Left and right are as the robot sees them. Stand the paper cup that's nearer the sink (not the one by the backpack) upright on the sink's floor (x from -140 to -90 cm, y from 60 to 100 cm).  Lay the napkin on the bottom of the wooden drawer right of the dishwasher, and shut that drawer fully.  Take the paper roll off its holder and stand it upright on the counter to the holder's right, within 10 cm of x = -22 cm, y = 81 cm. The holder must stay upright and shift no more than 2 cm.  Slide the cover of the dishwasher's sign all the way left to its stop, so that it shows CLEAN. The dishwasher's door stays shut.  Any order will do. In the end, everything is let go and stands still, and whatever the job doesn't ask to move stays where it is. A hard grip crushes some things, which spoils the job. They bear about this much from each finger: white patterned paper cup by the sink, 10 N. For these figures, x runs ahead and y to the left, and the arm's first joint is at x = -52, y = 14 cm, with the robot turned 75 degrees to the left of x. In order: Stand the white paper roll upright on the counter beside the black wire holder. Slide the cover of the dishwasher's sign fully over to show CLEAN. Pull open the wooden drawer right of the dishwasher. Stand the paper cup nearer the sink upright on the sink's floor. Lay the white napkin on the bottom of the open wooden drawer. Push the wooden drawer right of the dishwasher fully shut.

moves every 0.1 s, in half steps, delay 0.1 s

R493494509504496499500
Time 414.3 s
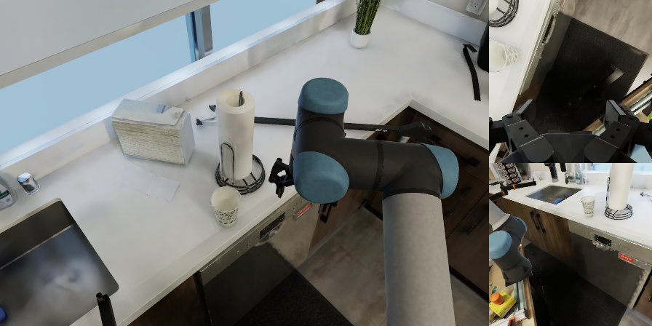C549 R529666367499600500590501457085

R488488516508492497500
R471470538518482496491
R459458554523476493491
R442444576533466492483
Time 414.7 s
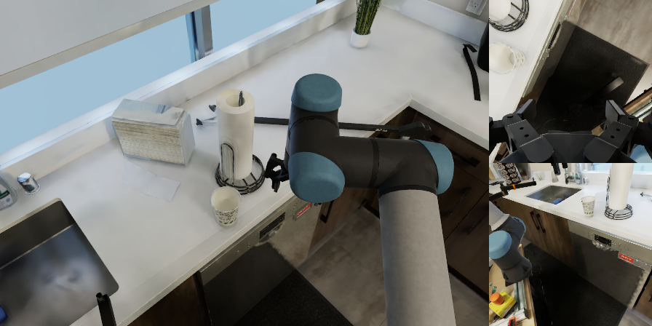C549 R524661373501599510594503466076

R435438585537462489491
R430442596537460489484
R431450600535464491491
R431468606531468494487
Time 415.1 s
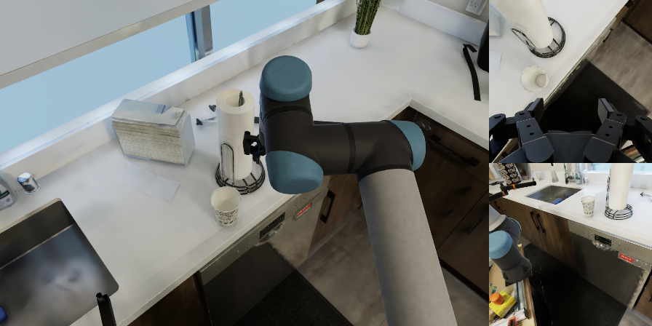C549 R512650390502594533599502489059

R432476608530470496495
R432490612526474499491
R430496614524476501495
R431502616523478503490
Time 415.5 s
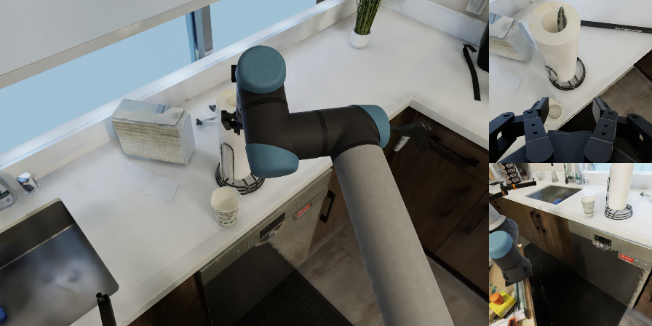C549 R500647411496587550600501507049

R431502616523476503495
R437502605520480501491
R444502592518482502495
R462502564512488500500
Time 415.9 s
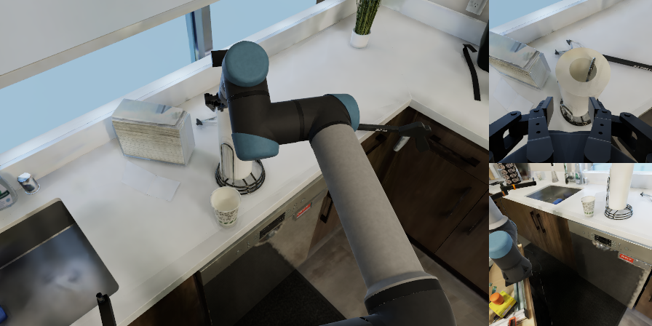C549 R488646431488579560598500520040

R473504542506490501500
R488504516
R493504507
hold
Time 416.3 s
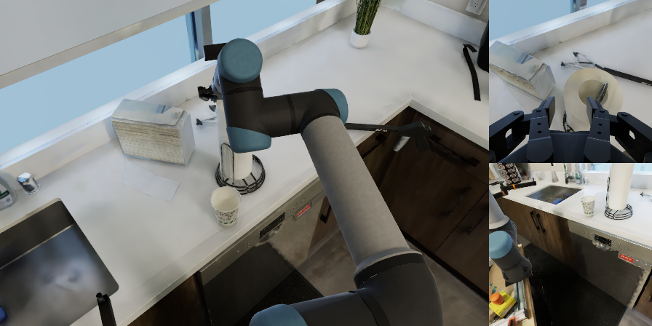C549 R485646436485577562597500524040

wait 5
R499506504500510500500
R497508508500520500500
R494512519500538500500
R491512525500550500500
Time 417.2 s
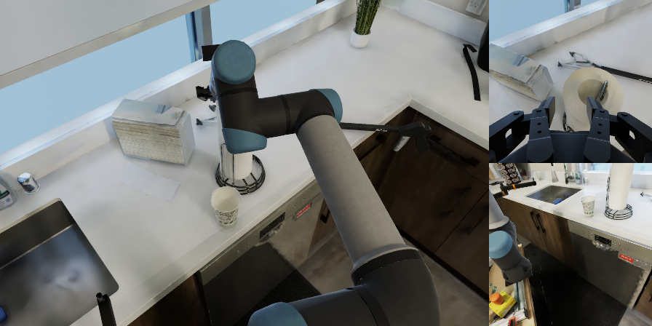C549 R485648437492577563599500513040

R490514532500560500500
R490516532502562498500
R492516531502562498500
R492516529500562500500
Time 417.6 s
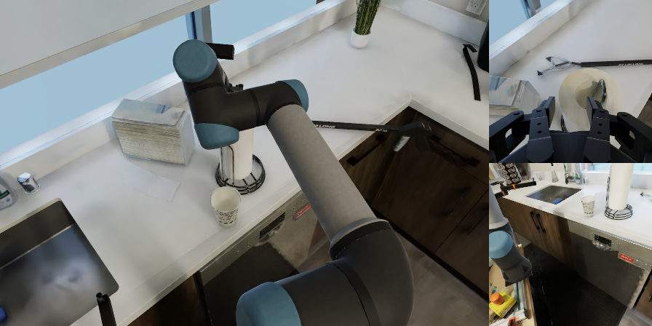C549 R483651443517577562597499474040

R494516529500556502500
R494520529500552500500
R504532530502532500500
R512540531500518500500
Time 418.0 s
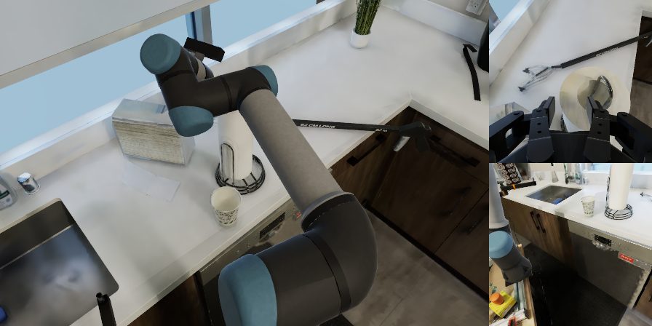C549 R482655448536577553583500445040

R520544530
R520542528
R517532522
R512526517
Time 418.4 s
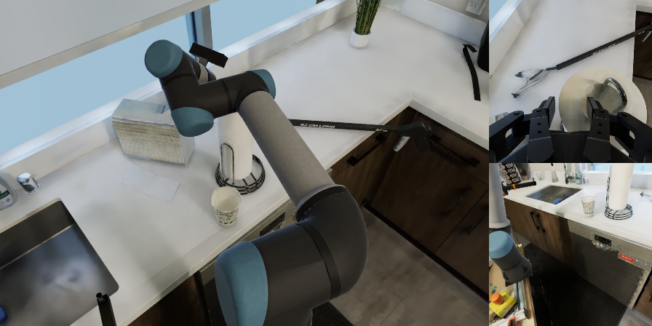C549 R485662453536577553583500444040

R508514511500500500460
R507510505500500500460
R504504503500500500462
R504504501500500500476
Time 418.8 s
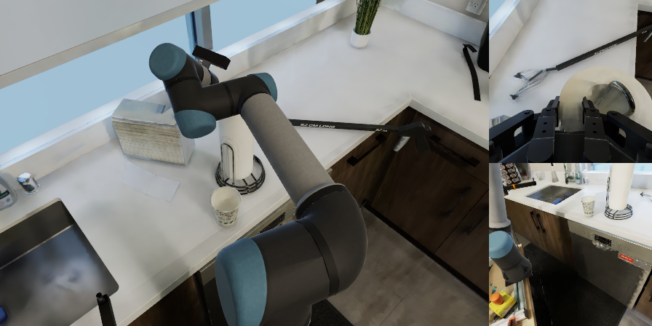C549 R485663454536577553583500444018

R504502501500500498482
R504502501500502498482
R504504501500502500482
hold
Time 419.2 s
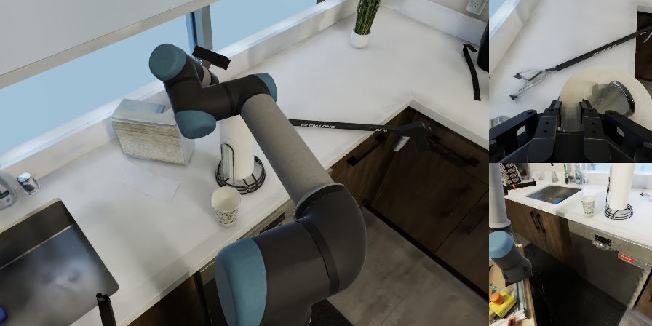C549 R486663454537576553582500443018

hold
hold
hold
R502490500
R502478500
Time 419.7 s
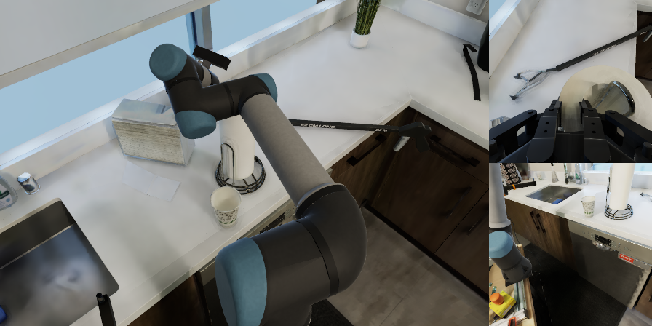C549 R486663454536577553582500443018

R504448499
R506426499
R508400499500496500490
R508388497500490500490
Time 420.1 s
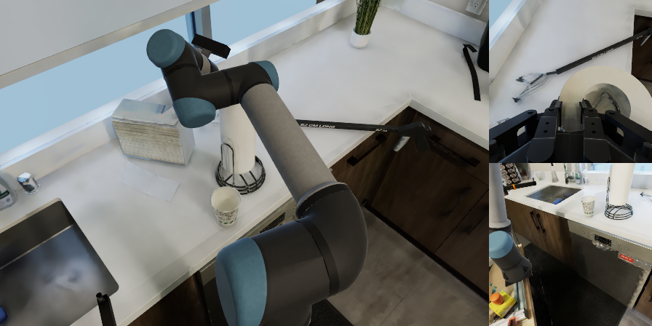C549 R486652454536577553583500444018

R501376494500474500490
R497368490500462500490
R496362486500452500490
R496360484500450500490
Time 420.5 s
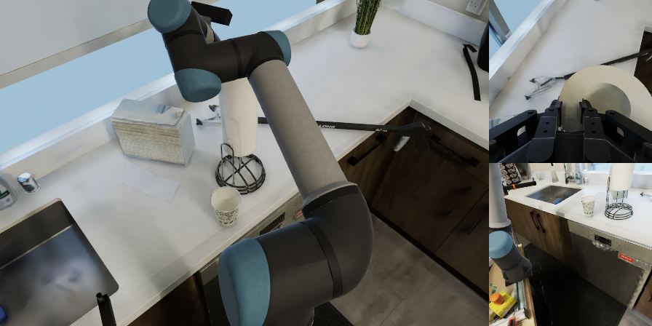C549 R485630453524577558593499463018

R497362480502450502490
R499362478504452501490
R502366471508456501490
R502366467510458499490
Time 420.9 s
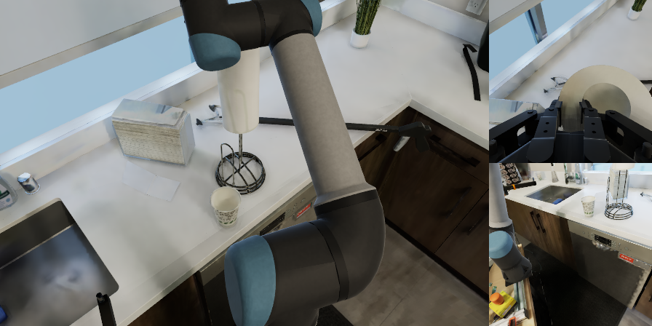C549 R484606449505577564600500493018

R505372459512462500490
R510374454514464502490
R511402458512472502490
R510424466510480501490
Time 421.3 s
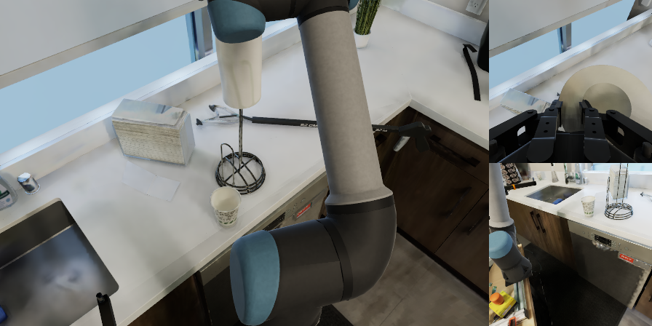C549 R485585442489572569599500516017

R508460481506492501490
R507478489
R503492496
R503492496
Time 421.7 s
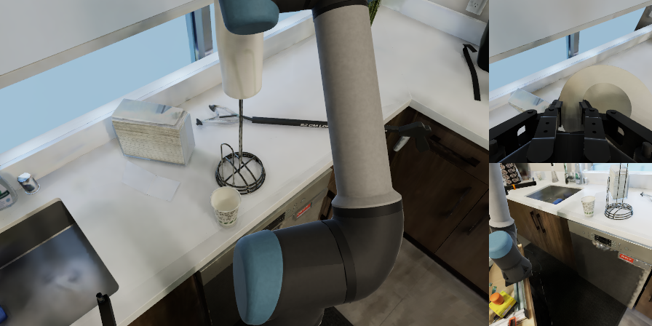C549 R486581440486570570598500520017

R503492496
R503492496
R502494498
hold
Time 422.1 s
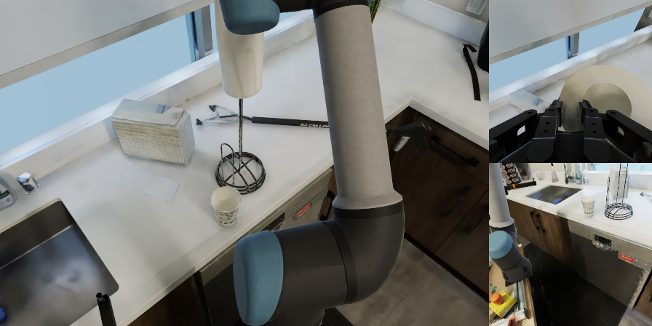C549 R486580440486570570598500520017

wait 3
R513498508
R524498517
R558500543498498498490
R581504562496498499490
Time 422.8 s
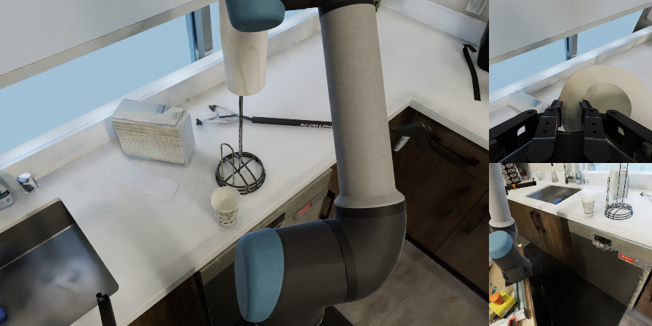C549 R490579442486570570598500520017

R599526574494500499490
R594548572494500499490
R585582565492500499490
R576600558492498499490
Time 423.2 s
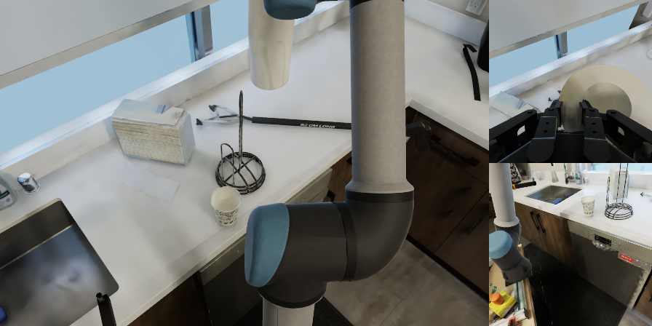C549 R508586455486572568598500520017

R567618550492500499490
R565618548494500497490
R554622539494500499490
R547624532
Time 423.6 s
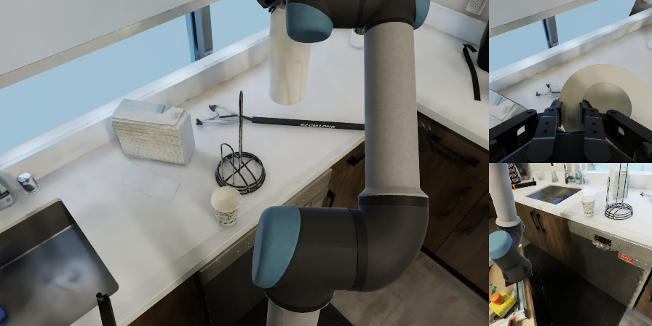C549 R520608464487576564598500520017

R529630520496498501490
R520632513
R507636505
R504638501
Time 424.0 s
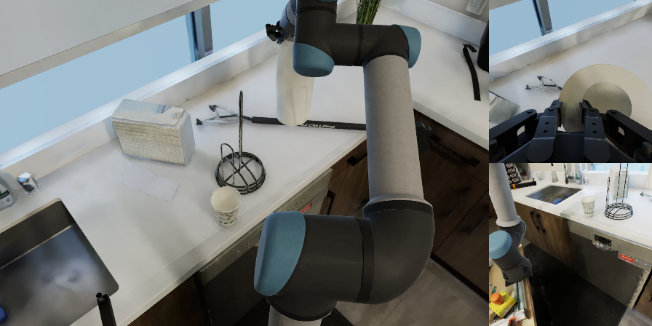C549 R524632467487577563598500521017

R500640498
R500640498
R498634498
R500628500
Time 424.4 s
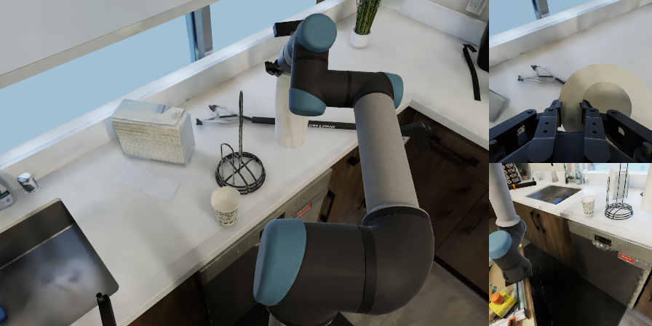C549 R525657467487576563598500521017

R500596500
R498570500
R498546500
R498542500
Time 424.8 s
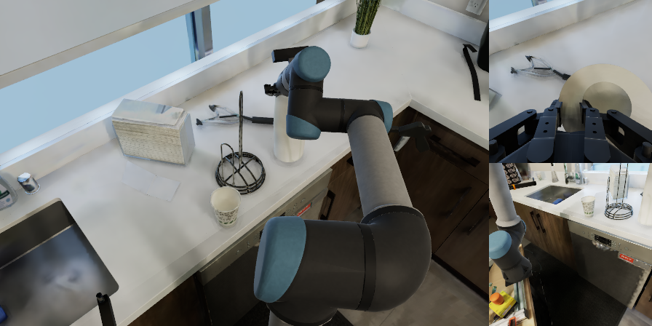C549 R525670467487576563598500521017

R498528500
R498516500
R498510500
R498510500
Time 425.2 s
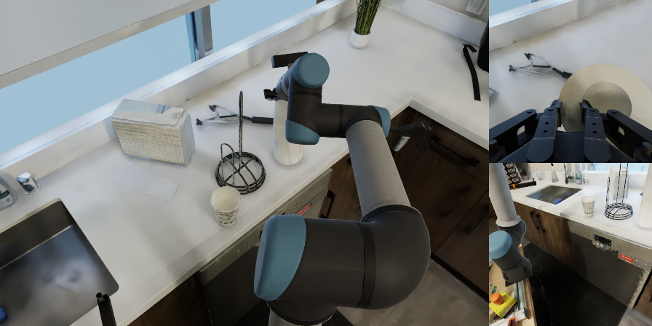C549 R525672467487576563598500521017

R498510500
R498510500
R498506500
R498504500
hold
